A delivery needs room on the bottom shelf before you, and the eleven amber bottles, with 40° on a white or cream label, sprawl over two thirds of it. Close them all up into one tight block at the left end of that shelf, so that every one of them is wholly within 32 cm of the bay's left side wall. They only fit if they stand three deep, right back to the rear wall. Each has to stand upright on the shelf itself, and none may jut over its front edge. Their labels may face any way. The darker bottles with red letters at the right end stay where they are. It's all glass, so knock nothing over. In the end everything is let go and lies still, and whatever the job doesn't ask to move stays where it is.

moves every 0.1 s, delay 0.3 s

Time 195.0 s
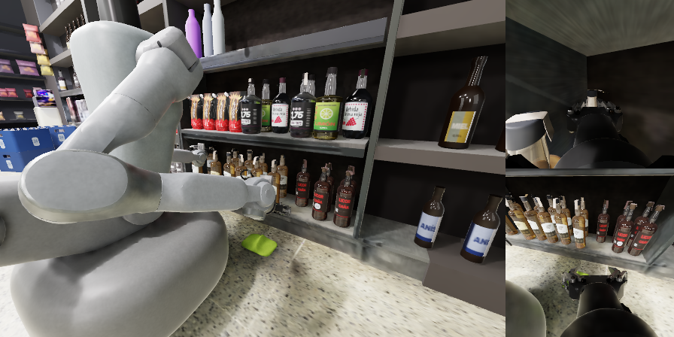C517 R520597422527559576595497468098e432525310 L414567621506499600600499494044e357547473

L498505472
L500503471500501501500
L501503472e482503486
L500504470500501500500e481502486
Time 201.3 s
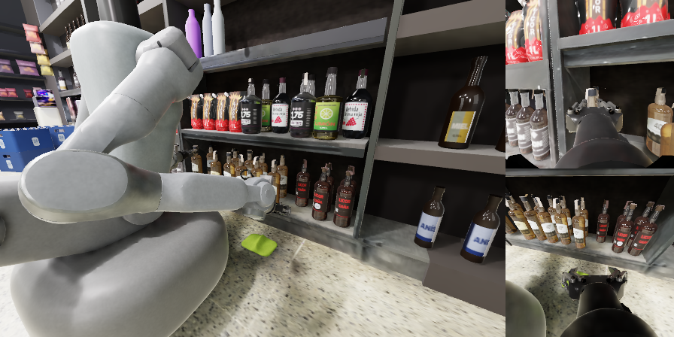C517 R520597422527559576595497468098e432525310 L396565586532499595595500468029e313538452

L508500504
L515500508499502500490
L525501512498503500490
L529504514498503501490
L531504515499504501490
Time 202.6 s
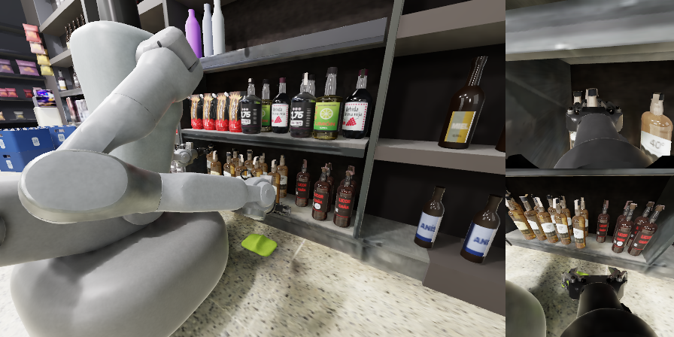C517 R520597422527559576595497468098e432525310 L423564602544501590590500456029e331543467

L516503512499502500490
L513502511
L509504510499502500490
L509505507
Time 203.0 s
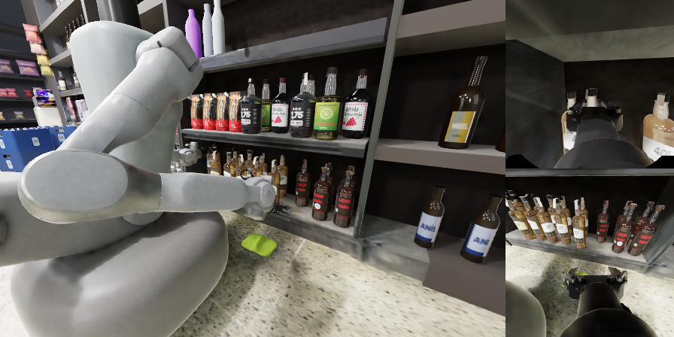C517 R520597422527559576595497468098e432525310 L429565607546500589589500454029e336543472

L505504504
L503505501
L503508499
L503508499
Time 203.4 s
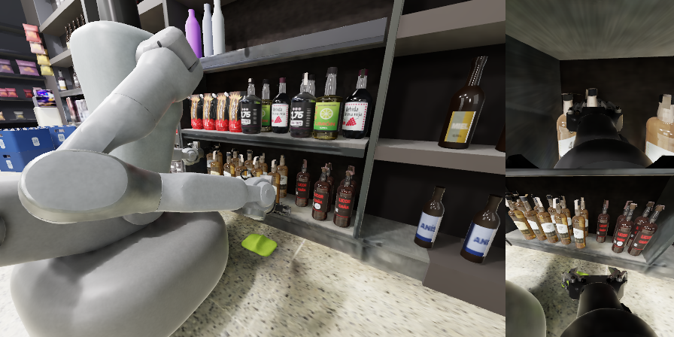C517 R520597422527559576595497468098e432525310 L431565610548501588588500452029e340542475

L503507499
L502507500
L503507500
L503505499
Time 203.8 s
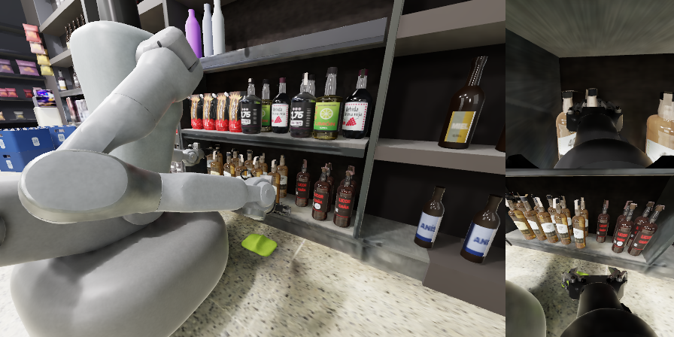C517 R520597422527559576595497468098e432525310 L431568610548501588588500452029e341543475

L503502499
L503502499
L503502498
L503502498
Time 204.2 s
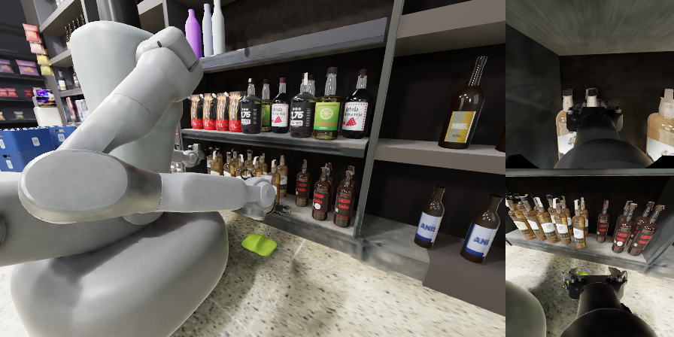C517 R520597422527559576595497468098e432525310 L431569610548501588588500452029e341543475

L503502498
L502502499
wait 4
L499501499500500500520
L499501499500500500520
L495503491500500501517
L488511483499500502505
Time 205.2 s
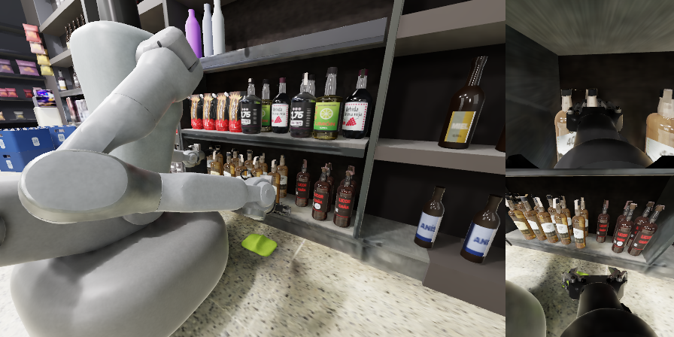C517 R520597422527559576595497468098e432525310 L432568610548500588588500452031e341543475

L485510474
L483505470
L486504466500501500500
L490504465
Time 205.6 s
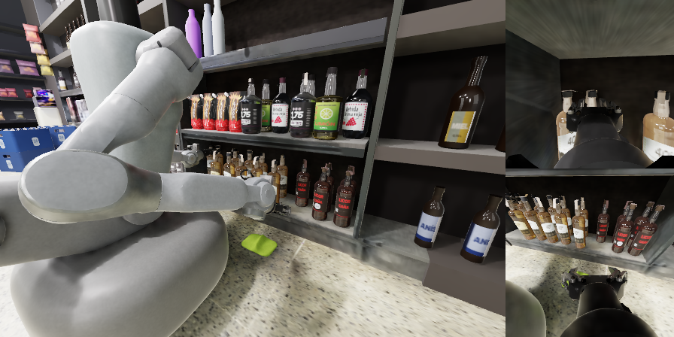C517 R520597422527559576595497468098e432525310 L429567605548499588588500452048e337543472

L493506464499502500500
L494505464499503500500
L494505465499503501500
L496505464499503501500
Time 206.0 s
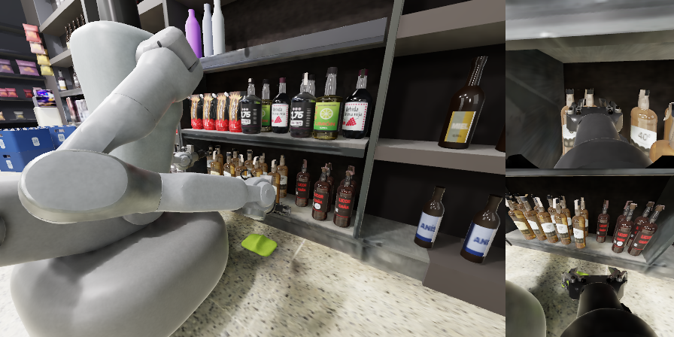C517 R520597422527559576595497468098e432525310 L425567591550498587587500450048e327543464

L497505464500503501500e484498477
L497506463499503501500e485498477
L497507463498503501500
L498506464499503501500
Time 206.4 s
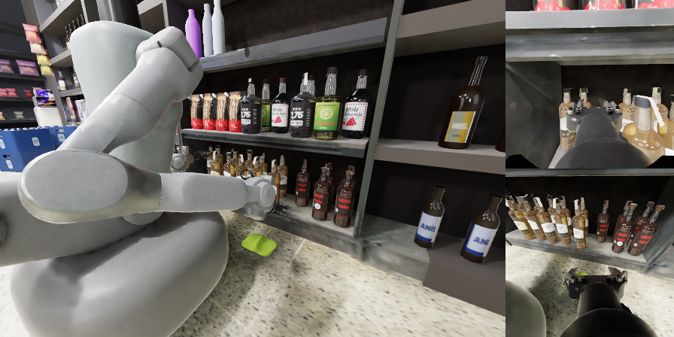C517 R520597422527559576595497468098e432525310 L424566578553497585585500447048e319541456

L499506464499503501500
L501507466499503501500
L501507476
L501507481
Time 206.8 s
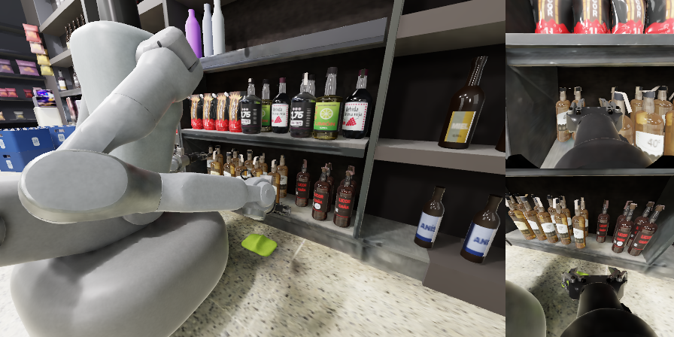C517 R520597422527559576595497468098e432525310 L424566564557497582582500443048e314540449

L501506480499501501500
L502508479498502501500
L501508483
L500507490
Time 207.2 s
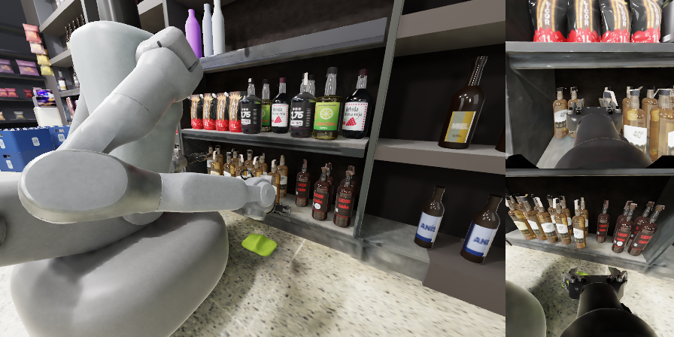C517 R520597422527559576595497468098e432525310 L425566556558497581581500442048e311539445

L500508491499501501500
L501508490
L502509488
L501508489498501501500
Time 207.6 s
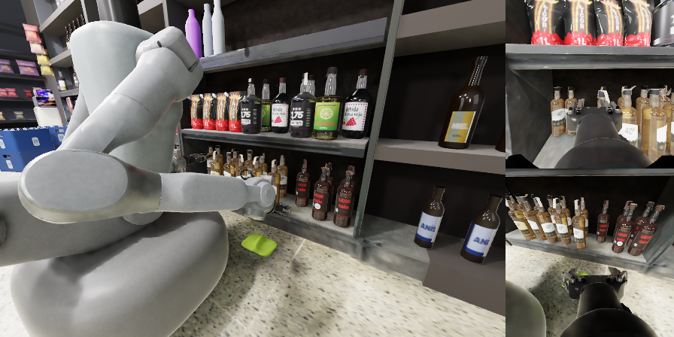C517 R520597422527559576595497468098e432525310 L425566553559497580580500441048e310538443

L501508489
L501508490499501502500
L500508493
L499508495
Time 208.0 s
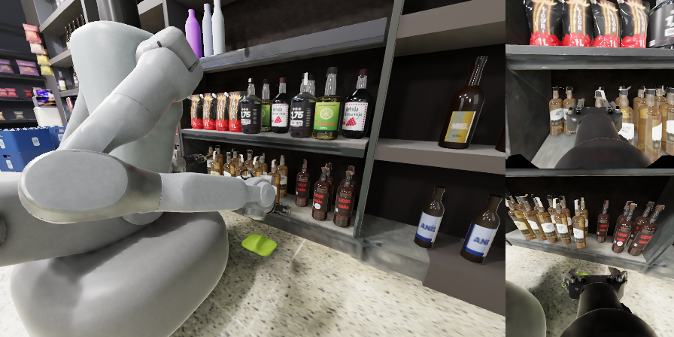C517 R520597422527559576595497468098e432525310 L427566550560497580580500440048e310538442

L499508496
L499508496
L498509496
L498508496
L499506498
L499504499
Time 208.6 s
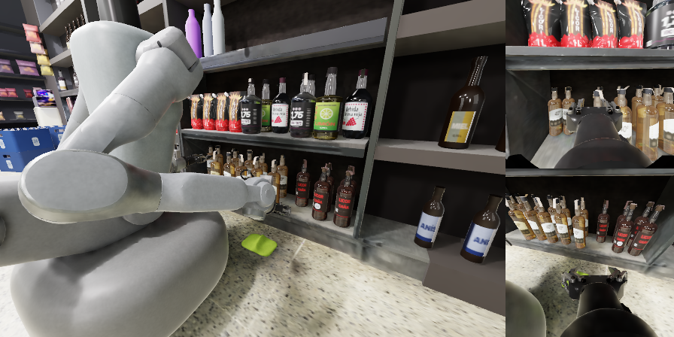C517 R520597422527559576595497468098e432525310 L427566548561497579579501439048e309538442

L499502499
L500501499
hold
hold
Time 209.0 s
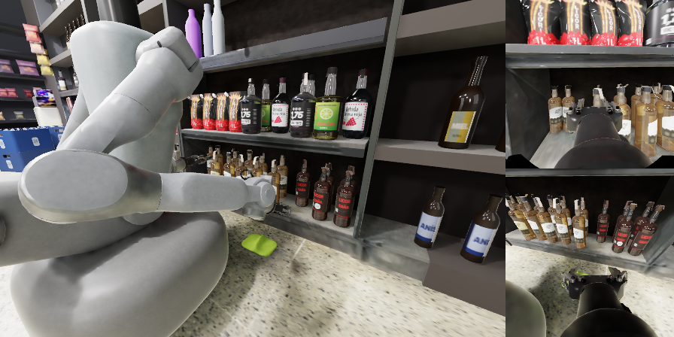C517 R520597422527559576595497468098e432525310 L427568548561498579579501439048e309538442

hold
L509500499500501500500
L519501498500502499500
L522501506
L520502512500502500500
L512501510
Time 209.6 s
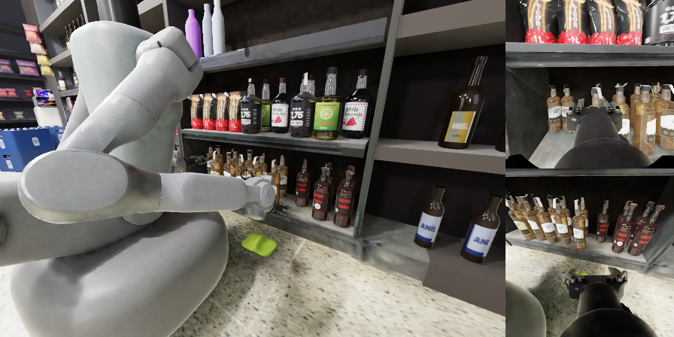C517 R520597422527559576595497468098e432525310 L430568547562498579579500438048e311539442

L509501510
L510502510
L509499511
L506500507
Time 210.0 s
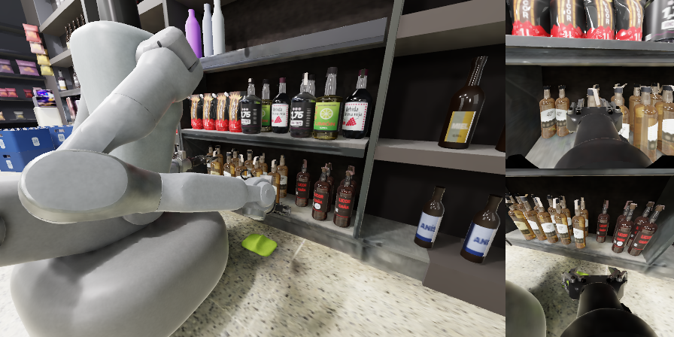C517 R520597422527559576595497468098e432525310 L436569551563499578578500437048e316542445

L503500504500500500460
L501500501500500500460
L501495500500500500465
L501491501500500500473
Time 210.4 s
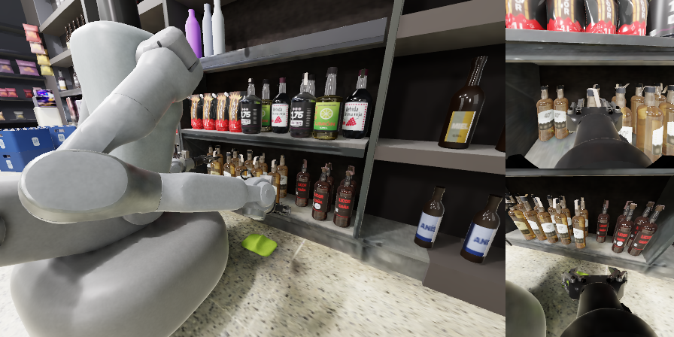C517 R520597422527559576595497468098e432525310 L438569554563498578578500437036e318543447

L500487501500500499472
L500484501501500499472
L500484502
L501484504502500498490
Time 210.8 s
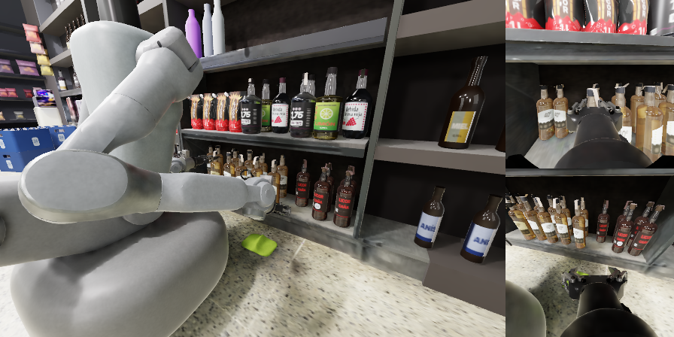C517 R520597422527559576595497468098e432525310 L438569554563501578578500437029e318543447

L501484504502500497490
L501484504503500497490
L501484504503500498490
L501485504503500498490
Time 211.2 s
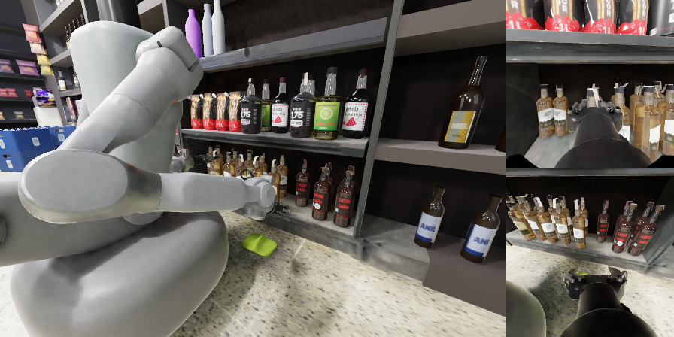C517 R520597422527559576595497468098e432525310 L438569553563502578578500437029e317542447

L501487504
L501491503
L501494502
L501497501
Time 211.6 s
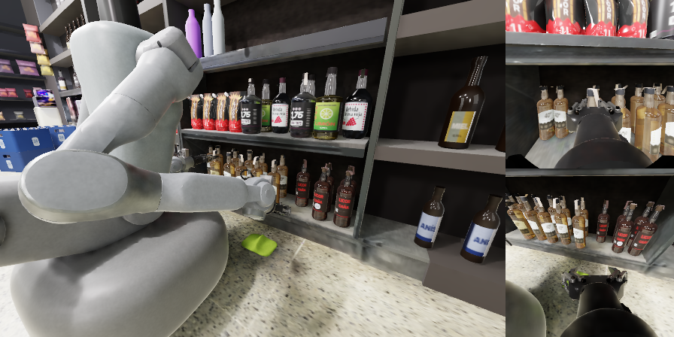C517 R520597422527559576595497468098e432525310 L438567554563500578578500437029e317542447

L500498500
hold
hold
hold
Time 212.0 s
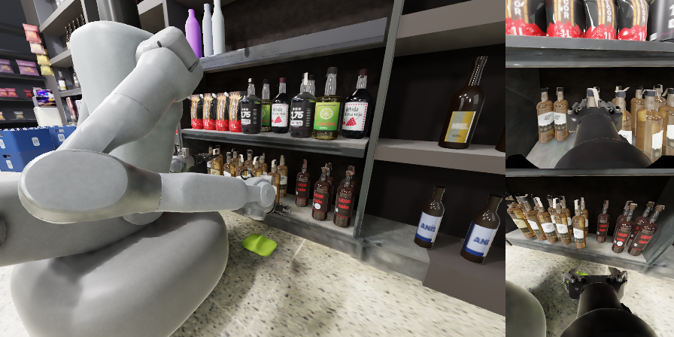C517 R520597422527559576595497468098e432525310 L438566554563499578578500437029e317542448

hold
L502500507
L503500514
L505501525498499501490
L505503530498499502490
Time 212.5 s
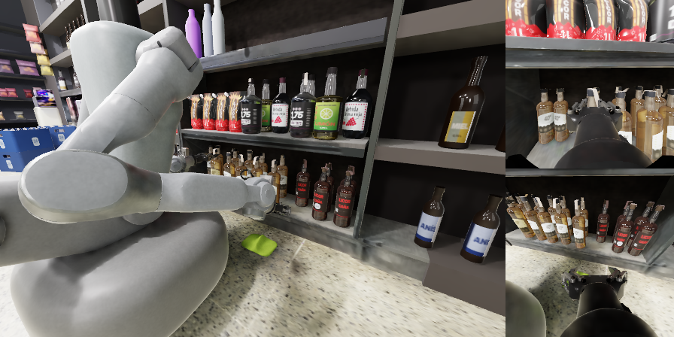C517 R520597422527559576595497468098e432525310 L439565554563499578578500437029e318543449

L506501532
L506502533
L505504533
L505504532
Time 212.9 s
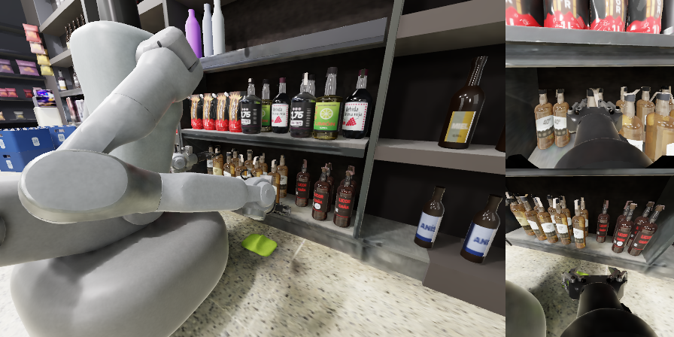C517 R520597422527559576595497468098e432525310 L441564565563500578578501437029e322544454

L505504533
L506503533
L505503533
L506503532
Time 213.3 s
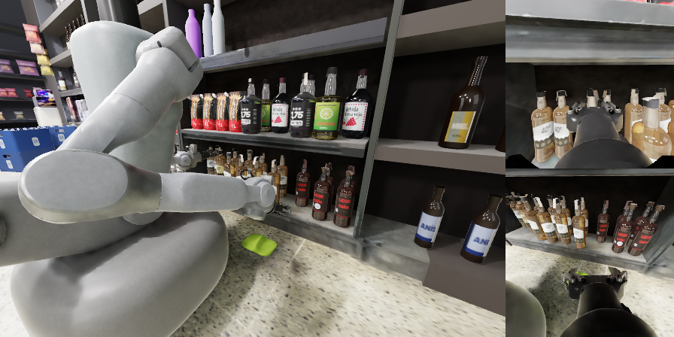C517 R520597422527559576595497468098e432525310 L444565578563500578578501437029e329544462

L505504530
L505504526
L504504519
L504504515
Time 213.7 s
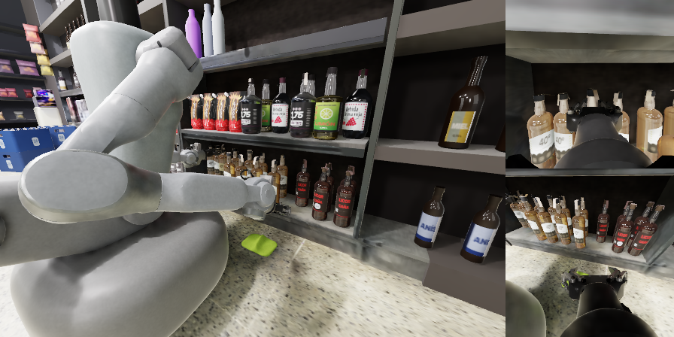C517 R520597422527559576595497468098e432525310 L447564591563500578578501437029e336544469

L504504512
L503504511
L502503506
L501505502
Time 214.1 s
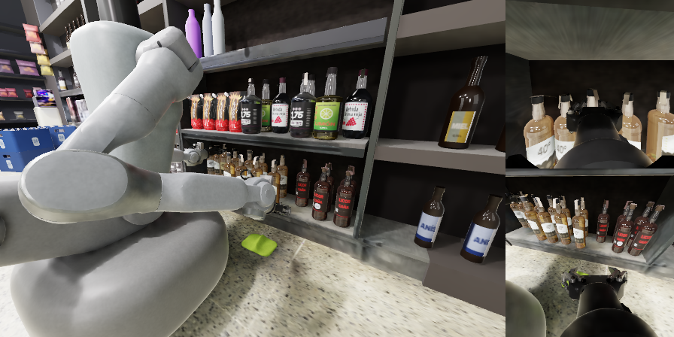C517 R520597422527559576595497468098e432525310 L448565597563500578578501437029e340544473

L501507500
L501507500
L502507500
L502507500
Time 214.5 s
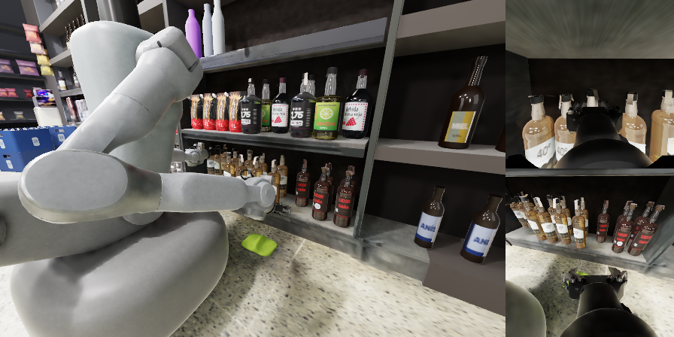C517 R520597422527559576595497468098e432525310 L448567599562500578578501438029e342544474

L502507500
L501504500
L501503500
L501503500
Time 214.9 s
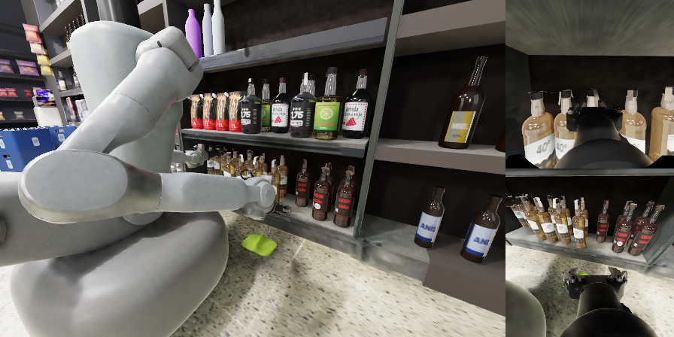C517 R520597422527559576595497468098e432525310 L448569599562500578578501438029e343544474

L501503500
L501503500
L501503500
L501503499
L501502499
L500502499
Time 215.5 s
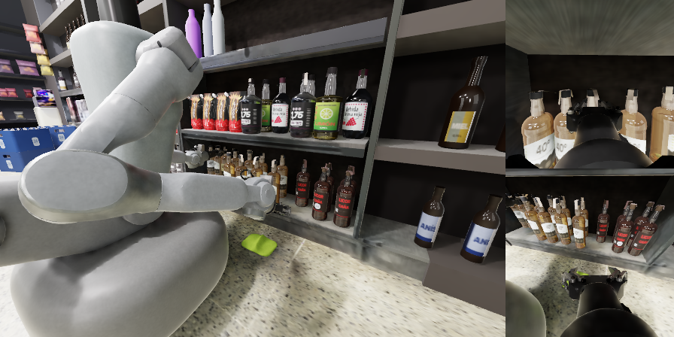C517 R520597422527559576595497468098e432525310 L448569599562500578578501438029e343544474

L500502499
L500502499
L500502499
L500502499
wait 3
L500502499499500500520
L500502499499500500521
L494502493500500500518
L487505487500500501505
L481505481
L480502479
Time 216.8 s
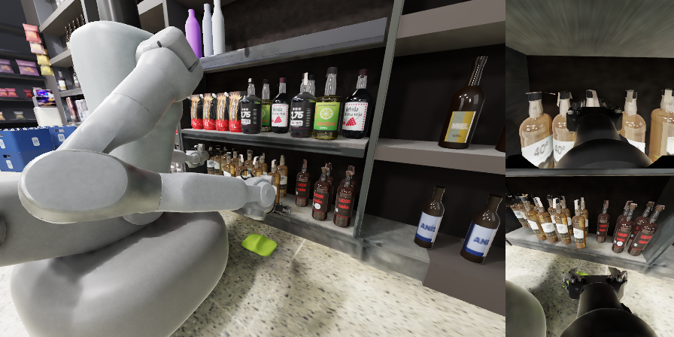C517 R520597422527559576595497468098e432525310 L449567598563499578578500437048e342544473

L489501474500501499500
L498501471
L508502471500502500500
L514503473
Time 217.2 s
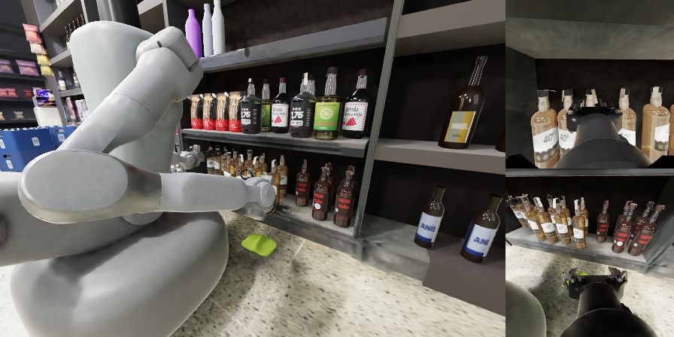C517 R520597422527559576595497468098e432525310 L443567589564498577577500436048e335544468

L509504483499502501500
L509505486
L509505488499501501500
L511506486
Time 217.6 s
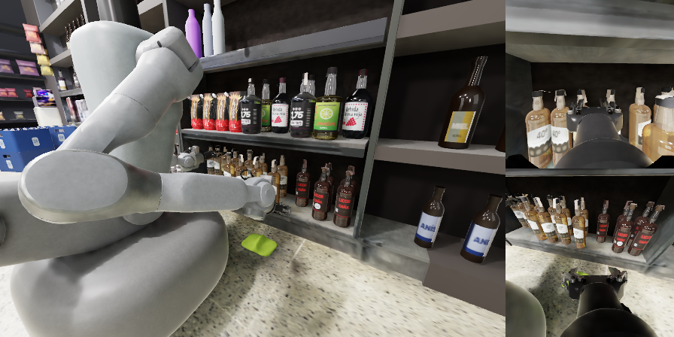C517 R520597422527559576595497468098e432525310 L447567579566498575575500434048e332545464

L507506489499501501500
L504505493
L503506495
L504507495499501501500
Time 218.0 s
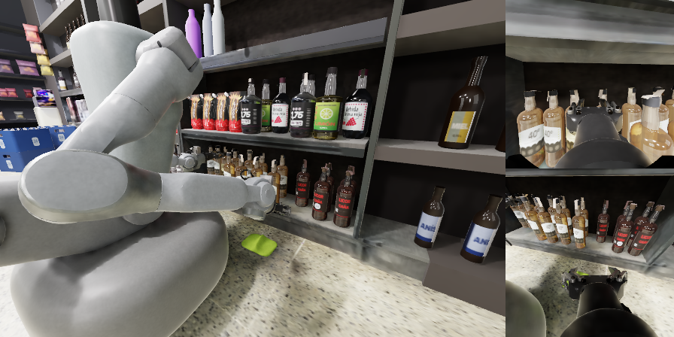C517 R520597422527559576595497468098e432525310 L451566575567498574574500433048e333546463

L505506494
L505505495e504503495
L505505495
L503504497
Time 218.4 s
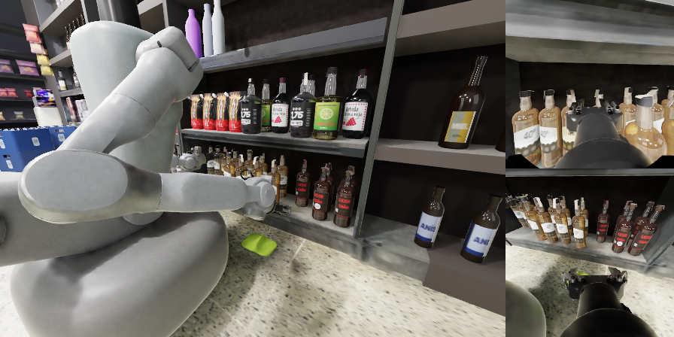C517 R520597422527559576595497468098e432525310 L453567573568498574574500432048e334546462

L499505499
L498505499
L498505500
L498506500
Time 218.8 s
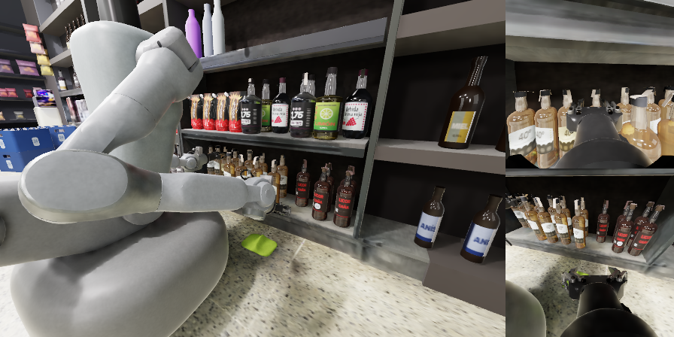C517 R520597422527559576595497468098e432525310 L455567571568498573573500432048e335547461

L498505500
L498505500
L498505500
L499503500
L499502500
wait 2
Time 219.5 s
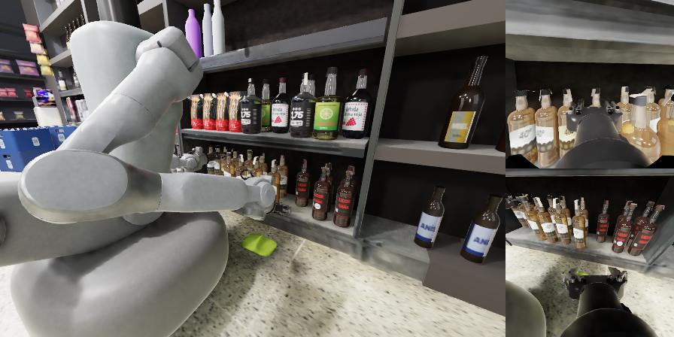C517 R520597422527559576595497468098e432525310 L455568571568498574574500432048e335547461

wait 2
L506500499500501500500
L513501499
L521500502500502500500
L524500505
L521500512
